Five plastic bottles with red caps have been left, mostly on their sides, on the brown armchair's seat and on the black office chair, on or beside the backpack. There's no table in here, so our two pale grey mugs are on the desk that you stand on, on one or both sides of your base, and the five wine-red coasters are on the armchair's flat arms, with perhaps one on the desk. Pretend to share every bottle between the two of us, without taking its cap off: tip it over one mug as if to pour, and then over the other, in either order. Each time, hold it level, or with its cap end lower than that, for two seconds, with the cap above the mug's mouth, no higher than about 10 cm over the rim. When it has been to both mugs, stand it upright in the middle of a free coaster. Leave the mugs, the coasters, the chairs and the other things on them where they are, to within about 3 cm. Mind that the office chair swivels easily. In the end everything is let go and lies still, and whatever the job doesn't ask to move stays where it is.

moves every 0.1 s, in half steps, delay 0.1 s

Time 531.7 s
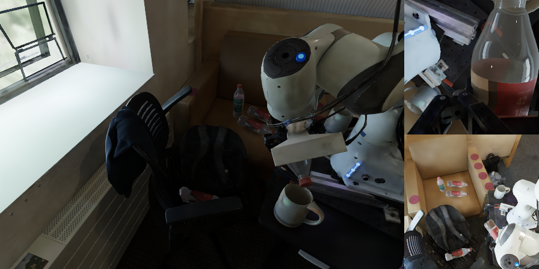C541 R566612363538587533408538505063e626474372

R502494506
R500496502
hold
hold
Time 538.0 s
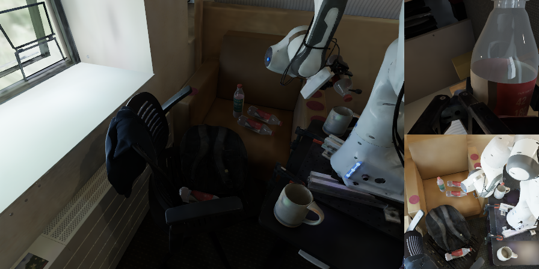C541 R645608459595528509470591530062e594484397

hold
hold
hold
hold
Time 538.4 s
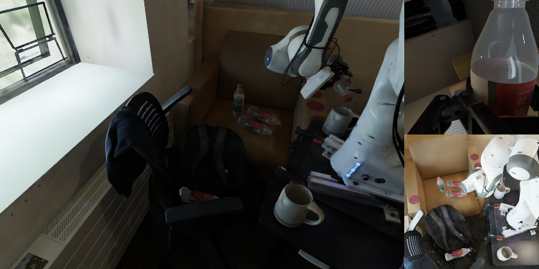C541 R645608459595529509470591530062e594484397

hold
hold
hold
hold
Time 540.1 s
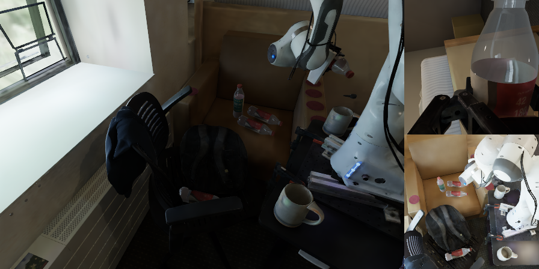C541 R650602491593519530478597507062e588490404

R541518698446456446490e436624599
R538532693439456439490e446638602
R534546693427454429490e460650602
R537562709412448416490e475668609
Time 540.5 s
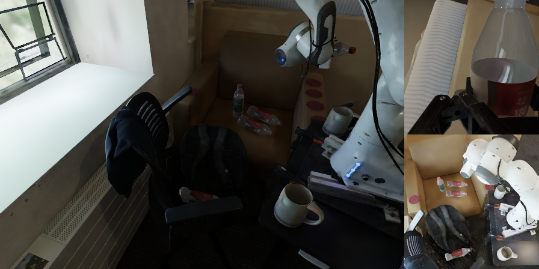C541 R658599526585503553513595473062e580506419

R545584702404450408490e491682612
R550610678402452404490e507688608
R546632648404458406490e518684595
R541642616412462414490e525672579
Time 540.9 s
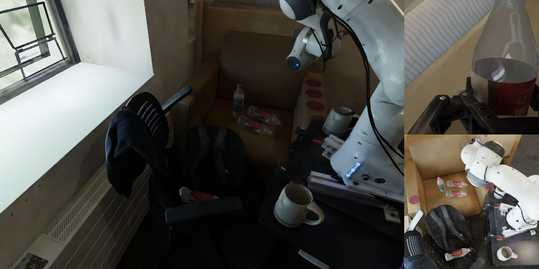C541 R663603553569497573560559446062e579524431

R536642589423468425490e531654563
R529630563435476441490e530628547
R524608541452484460490e525596533
R517582523469492477490e521566523
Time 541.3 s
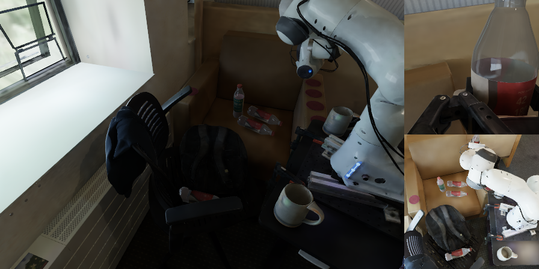C541 R668616565556500583582511445062e581541439

R513562511482496491490
R512552503488500499490
R512548499490502502490
R516548495490502504490
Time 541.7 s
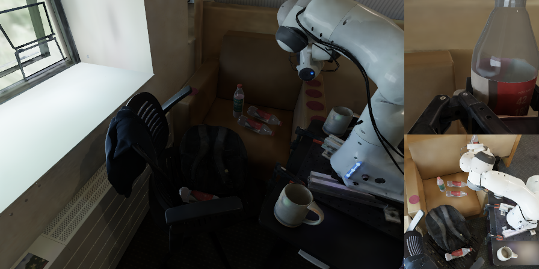C541 R668619568553501585585501447062e582547441

R516548495490504504490
R516542495492502504490
R510530498
R504520500
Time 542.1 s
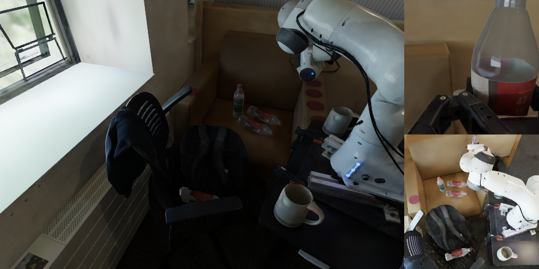C541 R670624567554505584584499446062e583548442

R498510500
R496502500
R496496500
R498496498
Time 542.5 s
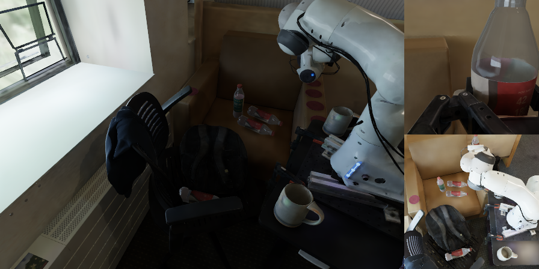C541 R670626568553506584585499447062e584549442

R500496498
R500496496
R500496496
R500496496
R500496496
R500496496
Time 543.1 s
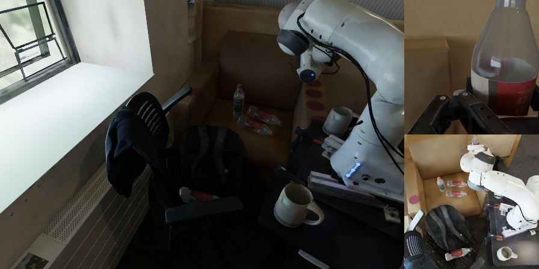C541 R670626568553506584585500447062e584549442

R500496496
R502502494
R502508490
R501520488
R499528488
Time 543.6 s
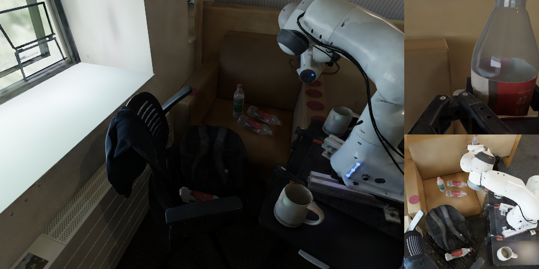C541 R670626567553506584584500446062e584549442

R500526490
R500526494
R504522498
R504522500504500496490
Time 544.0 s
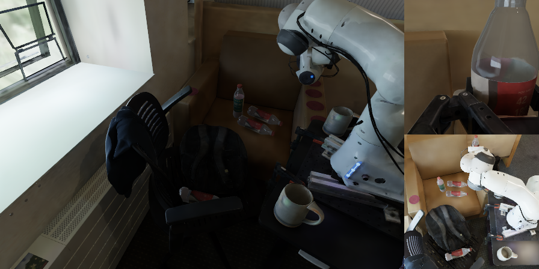C541 R669630566554508584584500446062e584550442

R506520502506500496490
R506520504506500496490
R506522506506500494490
R508520506506500496490
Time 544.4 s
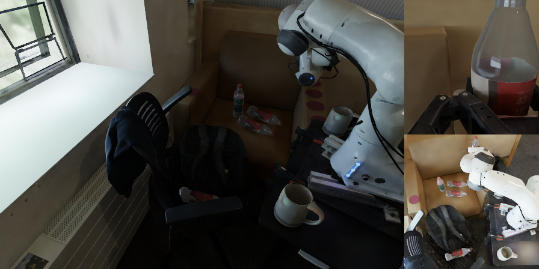C541 R669632565553509584584500446062e584550442

R508516508506500496490
R508512508506500496490
R506510510506500496490
R506508510508500496490
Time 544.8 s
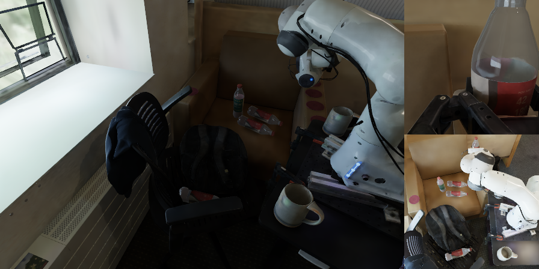C541 R669633565553509584584500446062e584551443

R506508510508500496490
R506510508506500496490e508516506
R504508504e508510504
R502504502
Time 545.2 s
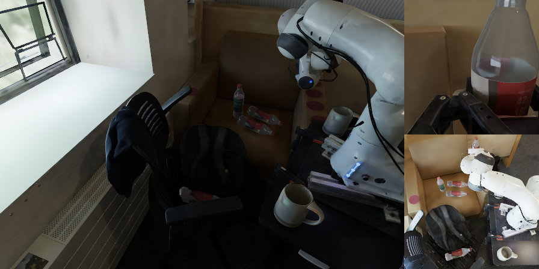C541 R670634566553506584585501447062e584553443

hold
hold
hold
hold
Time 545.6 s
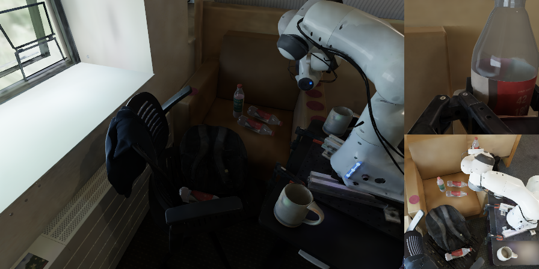C541 R670634566553505585585500447062e585554443

hold
hold
hold
R500500498498502500526
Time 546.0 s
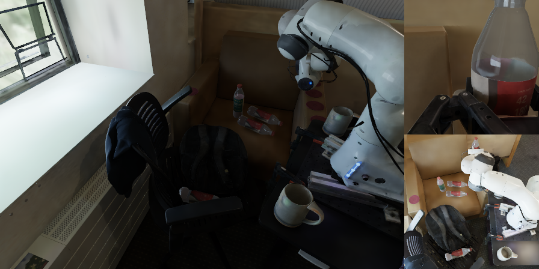C541 R670634566553505585585500447062e585554443

R500500496498502500526
R500500496500502500526
R500500498500502502519
R491494488500500502510
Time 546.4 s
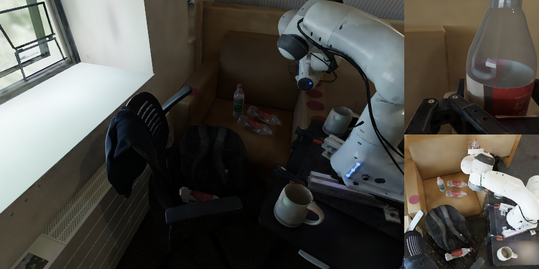C541 R670634566554505584584499446084e585554443

R485486481
R472466461
R461446442
R451416428
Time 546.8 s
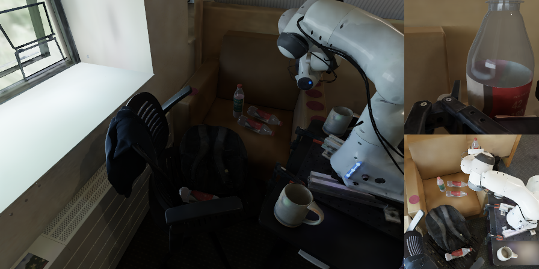C541 R669633564554505584584500445089e583551442

R445388422
R451366424
R459354428
R471350435
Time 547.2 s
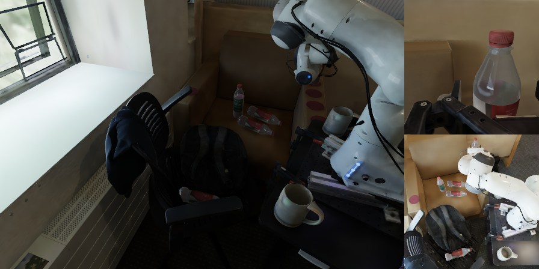C541 R662619557554504584584498446089e575541435

R480352443498500506500
R486362453498500506500
R488372458496500506500
R489398466496500504500
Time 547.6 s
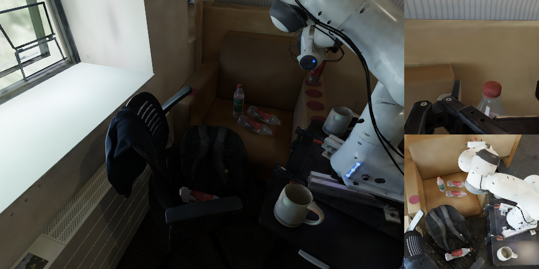C541 R659599552554503584584499446089e571526427

R489420472
R489450478
R491470484
R491482488
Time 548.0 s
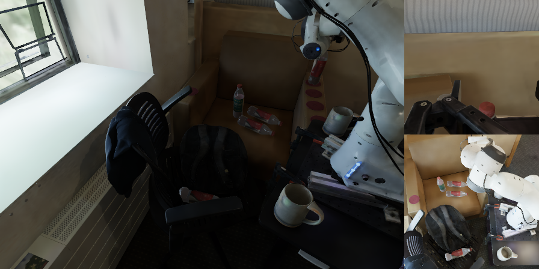C541 R659589550555504583583500445089e571518422

R492484490
R490484492
R490484492
R490484492
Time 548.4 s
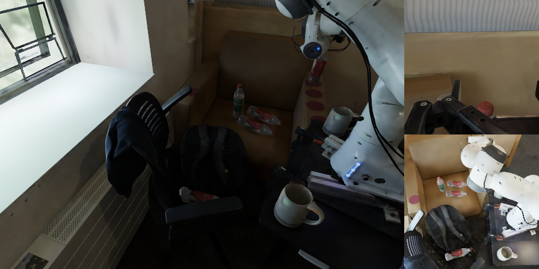C541 R659589549555505583583499445089e571518421

R494488494
R498492496
hold
hold
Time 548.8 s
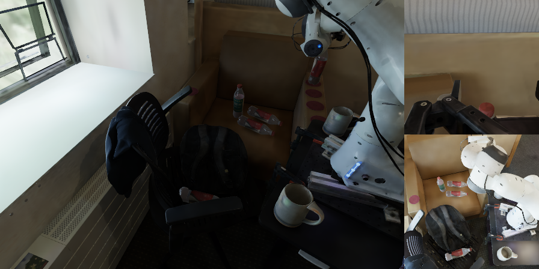C541 R658587548554505584584498446089e570516420

hold
hold
hold
hold
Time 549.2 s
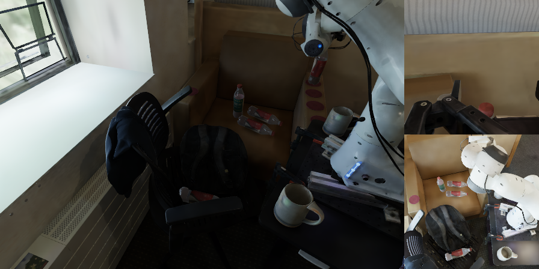C541 R658586548554506584584500446089e570516419

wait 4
R494510502500500502500e500502502
R476534503500500508500e498506504
R448570500501500518500e496512504
R414616494501500530500e492518504
R383656483502504540500e488524507
R354690468500508550500e486530507
